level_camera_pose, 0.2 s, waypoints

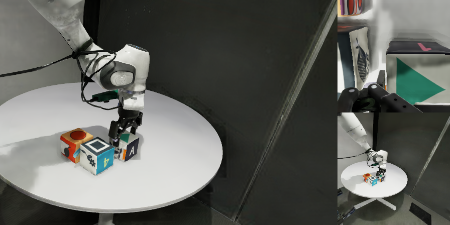R -68 479 713, 0 100 0, 51 0 86, 84. Camera 534, 9 42 90, 98 -20 0
R483620428500600500551500586084

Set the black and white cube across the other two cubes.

R483619428500600500552500586080
